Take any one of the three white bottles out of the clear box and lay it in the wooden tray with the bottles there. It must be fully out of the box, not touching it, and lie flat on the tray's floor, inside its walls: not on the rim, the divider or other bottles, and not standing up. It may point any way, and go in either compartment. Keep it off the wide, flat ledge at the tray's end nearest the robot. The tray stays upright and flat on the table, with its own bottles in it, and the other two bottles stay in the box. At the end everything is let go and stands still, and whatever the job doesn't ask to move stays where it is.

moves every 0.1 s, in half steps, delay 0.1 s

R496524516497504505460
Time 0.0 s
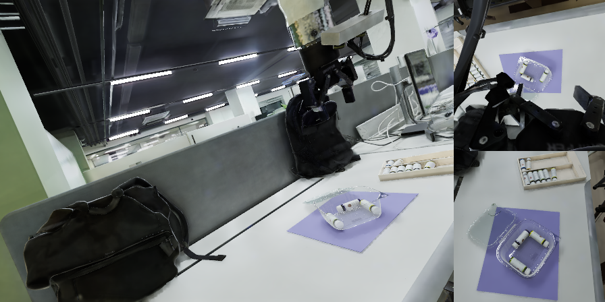C503 R567512381510597522407517467083e636416279

R491548529496506507460
R487570545492510515460
R484586554488514518466
R482588555487516520475
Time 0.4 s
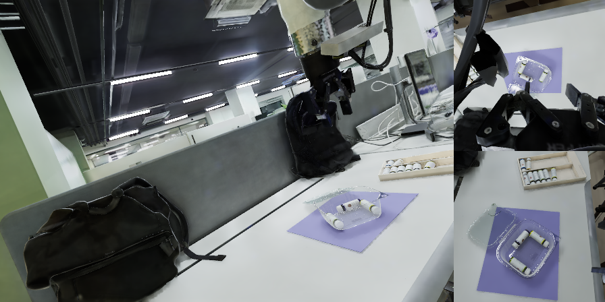C503 R566518384507598520406513469057e633414283

R480588557487516522485
R479588558485518523494
R480584555485516523500
R479582558486516525500
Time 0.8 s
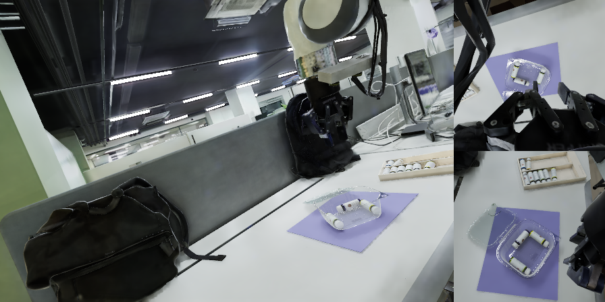C503 R565531391498599514403502477036e626410297

R478580562486516525500
R476578565486516525500
R474580565488514524500
R472582566488514524500
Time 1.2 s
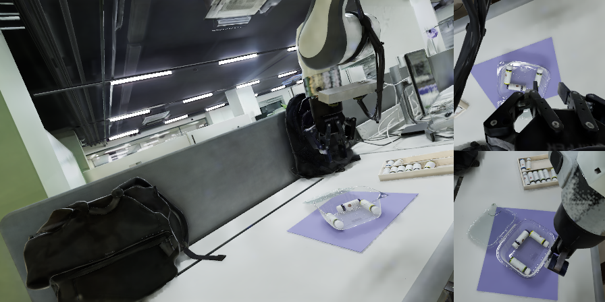C503 R563544399486599507402487488036e619408315

R472582564489514522500
R472584566491512519500
R473584568493510519500
R475580567492510517500
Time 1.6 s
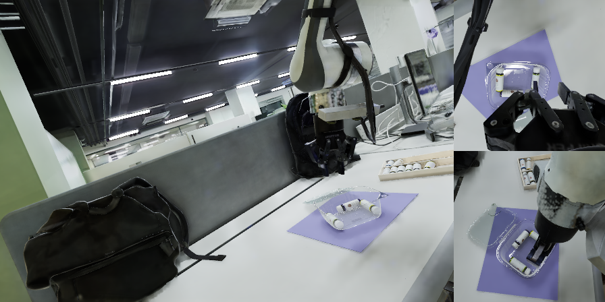C503 R560555406475597502403476497036e612411331

R480560557495506512500
R486552554498504507500
R487542549
R487536543
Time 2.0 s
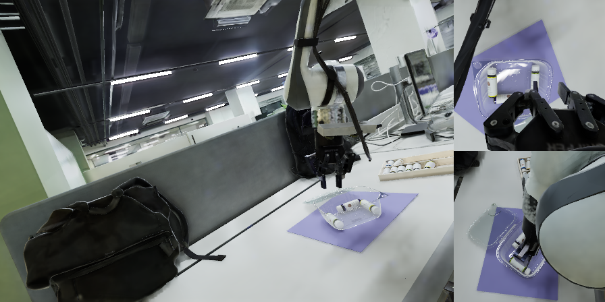C503 R558564411471596499404471501036e607416342

R490532538503502503500
R491526534
R492522531
R491518529
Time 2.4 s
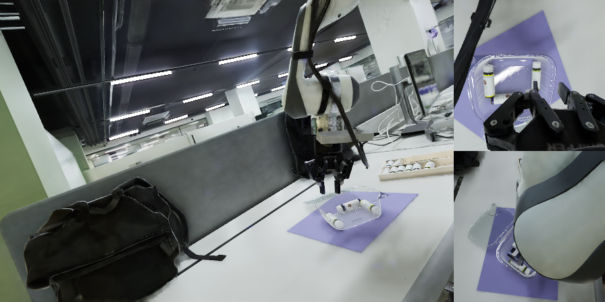C503 R557568414471596499404471502036e605418347

R491516527
R492516525
R492516523
R493510521
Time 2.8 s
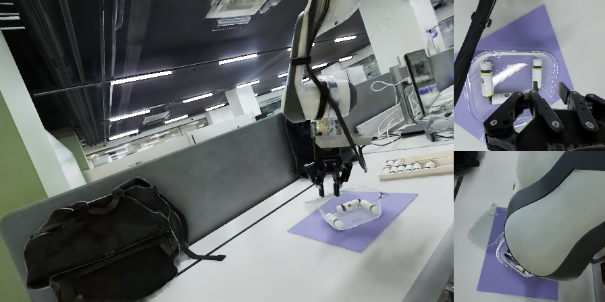C503 R557571416471596499404471502036e604420350

R495506518
R496502516
R495500514
R497498513
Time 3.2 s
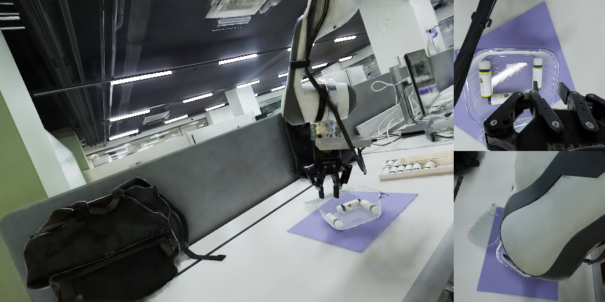C503 R556572417471596499404471502036e603421352

R497498513
R499498511
R498500507
hold
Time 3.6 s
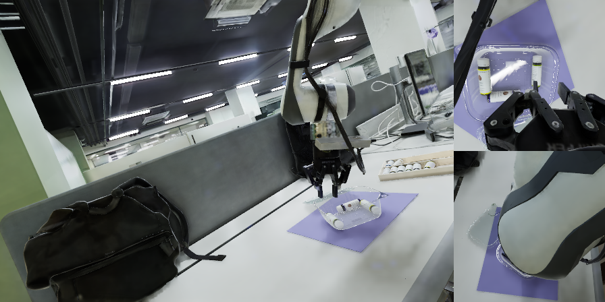C503 R556572418470595500405470502036e603421352

hold
hold
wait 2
R500524500
R498548499501500502500
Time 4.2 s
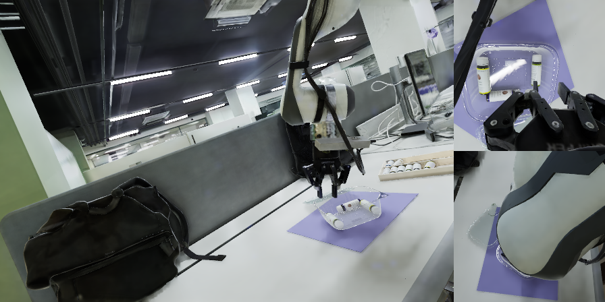C503 R556572419470595501405470502036e603423354

R498568499
R498576501
R499570504
R498558507
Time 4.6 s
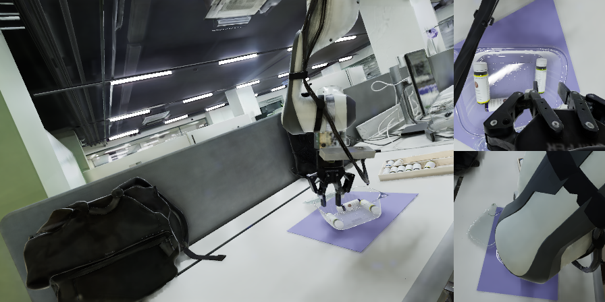C503 R556582418469595501405469502036e601427359

R496544507
R496528507
R495520505
R495516505
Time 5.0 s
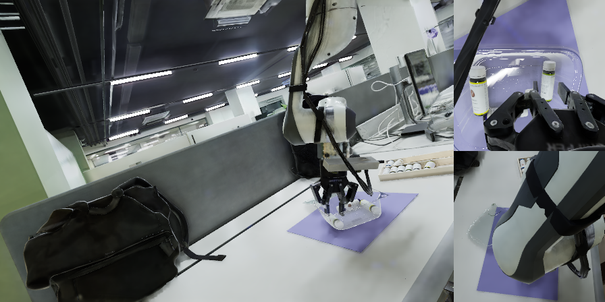C503 R556588418469595500405469502036e601431364

R497516505
R499518502
R499518502
R499518502
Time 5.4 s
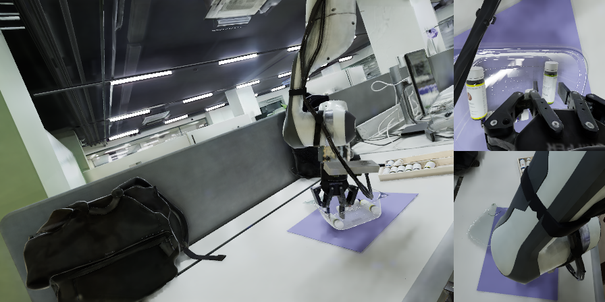C503 R556590418469595500405469502036e600433366

R499514502
R499508504
R499504502
R501506502
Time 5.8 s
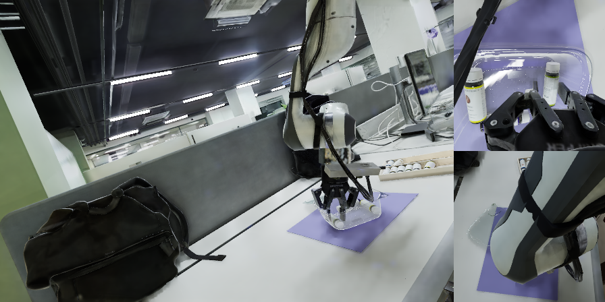C503 R556591418469595501405469502036e601434367

R501506502
R501506502
R501506502500498500464
R500504500500498500464
R500506500498498501467
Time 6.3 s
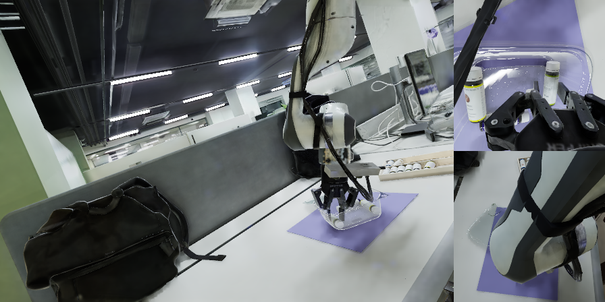C503 R556591419469595501405469501029e601434367

R499504498498500501477
R499504498498500501478
R499504498498500501478
R499504498498500501479
R499504498
R499504498
R499504498
R499504498
R499504498
R499504498
R499504498
R499504498
R499504498
R499504498
R499504498
R499504498
R501474498
R506444498
R508416500
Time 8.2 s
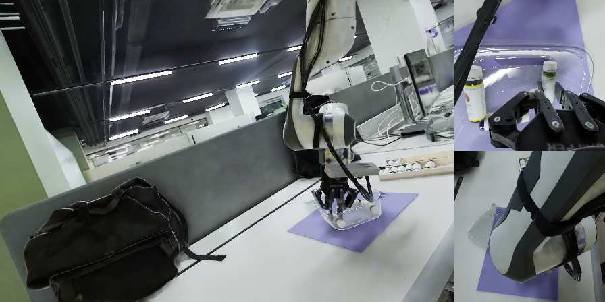C503 R556591419469595501405469501022e601434367

R512390497
R525376491498496499490
R537372484497494497490
R557386482496490493490
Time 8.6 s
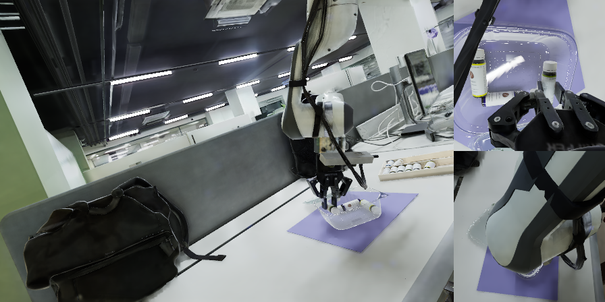C503 R557579424469595503405469498022e603427360

R574400482494488493490
R589424484495486491490
R596444488495484491490
R601462491495480491490
